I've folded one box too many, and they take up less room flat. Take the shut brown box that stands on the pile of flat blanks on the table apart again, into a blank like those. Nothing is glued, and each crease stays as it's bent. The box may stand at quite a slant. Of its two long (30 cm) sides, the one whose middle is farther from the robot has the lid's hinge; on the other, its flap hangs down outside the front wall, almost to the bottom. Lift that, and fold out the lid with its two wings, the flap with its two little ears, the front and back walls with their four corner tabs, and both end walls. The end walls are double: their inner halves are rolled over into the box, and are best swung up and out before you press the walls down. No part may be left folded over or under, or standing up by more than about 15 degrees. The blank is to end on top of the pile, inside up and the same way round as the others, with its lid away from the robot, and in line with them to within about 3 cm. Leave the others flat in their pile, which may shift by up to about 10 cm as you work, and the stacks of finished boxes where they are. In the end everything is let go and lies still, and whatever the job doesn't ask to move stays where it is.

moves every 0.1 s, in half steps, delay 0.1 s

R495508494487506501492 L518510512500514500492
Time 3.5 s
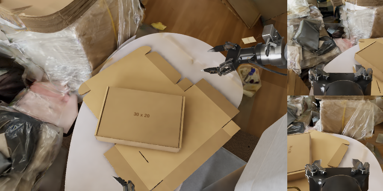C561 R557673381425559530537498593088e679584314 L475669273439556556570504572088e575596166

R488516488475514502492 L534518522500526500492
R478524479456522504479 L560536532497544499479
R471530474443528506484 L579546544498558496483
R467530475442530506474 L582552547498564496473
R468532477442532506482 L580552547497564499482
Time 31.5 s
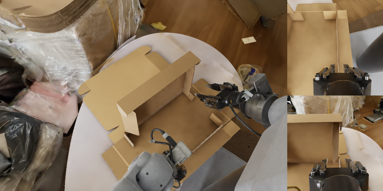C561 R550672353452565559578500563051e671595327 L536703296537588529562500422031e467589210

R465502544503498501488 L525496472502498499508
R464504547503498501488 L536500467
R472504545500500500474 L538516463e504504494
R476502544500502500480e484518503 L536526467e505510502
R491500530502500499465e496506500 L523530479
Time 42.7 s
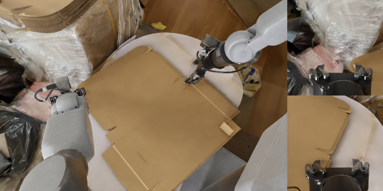C561 R550710391463590525542492590087e641577382 L428708368467573560591509539088e475597254

R463462446 L508448494
R442468403 L505438478501504497500
R476482373495488504500e508532479 L517442435497520497500
R531492377496480502500e532504479 L536444409492536497500
R576504385497480499500 L552452385488548497500
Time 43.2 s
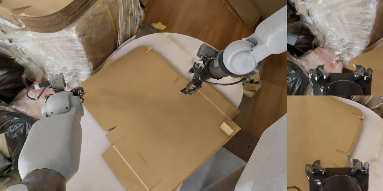C561 R545703373462589524538491592087e642580380 L431696359473575561595509531088e466588241

R576500385496478502500 L558452384488552497500e463428387
R587504387497476499500 L556454381488550497500e475428395
R585502386497476499500 L556454379488548497500
R585502390496478500500 L555454382488550497500
R586502398496478500500 L553454382488550497500
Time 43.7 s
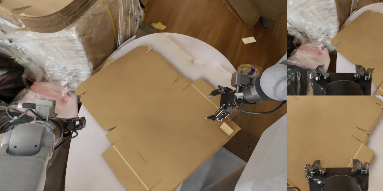C561 R565704346457589515518492598087e649575378 L445684330503582558599507485088e458570215

R586504462497486499500e527468492 L544460397488546499500
R587506518e525450502 L540466412487544501500
R566522550 L532478440492534501500
R547536536 L523484457497524499500e505488476
R522534521 L514494472499514498500e504498481
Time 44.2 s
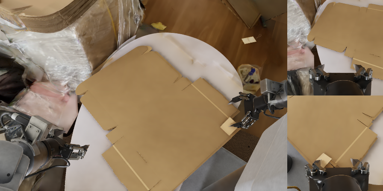C561 R584707342455589510511494599087e654568377 L456676307524586545585503448088e458557204

R513526510 L505496482
R502514499 L505498491
R502506499 L504500494
R502476504
R504448509
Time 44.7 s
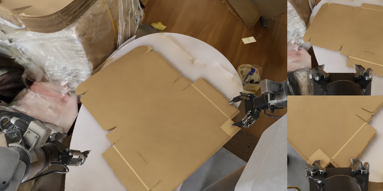C561 R586709344456589510511494599087e654569377 L456675305525586545584503446088e458557202

R501458506
R495484498
R497498497
hold
hold
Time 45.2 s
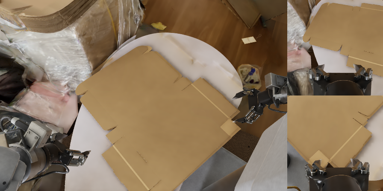C561 R586704345456589510510494599087e654561379 L457675305525586544584503446088e458557202

R499484513501500502500
R503468527502498504500
R510444548501496506500
R513428560500494509500
R516422570501494508500
R516424565501496508500
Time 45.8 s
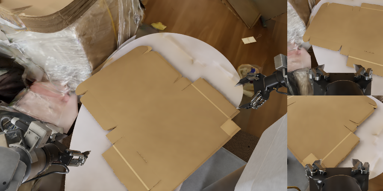C561 R588691355451587509508494599087e652547382 L457675305525586544584503446088e458557202

R511442550501496508500
R510462533
R508484512
R503494503
hold
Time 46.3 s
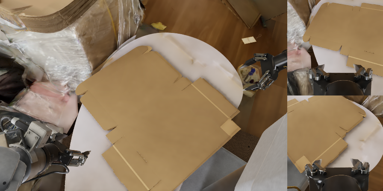C561 R590680365447584509506493600087e649532383 L457675305525586544584503446088e458557202

hold
hold
hold
hold
hold
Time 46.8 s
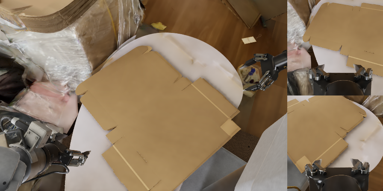C561 R590680365447584509506493600087e649532383 L457675305525586544584503446088e458557202

hold
hold
hold
hold
hold
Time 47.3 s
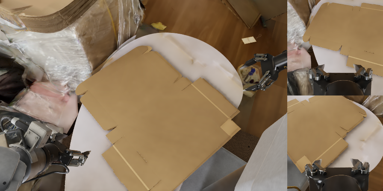C561 R590680365447584509506493600087e649532383 L457675305525586544584503446088e458557202

hold
hold
hold
hold
hold
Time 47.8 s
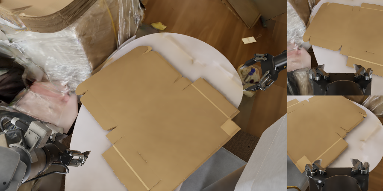C561 R590680365447584509506493600087e649532383 L457675305525586544584503446088e458557202

done
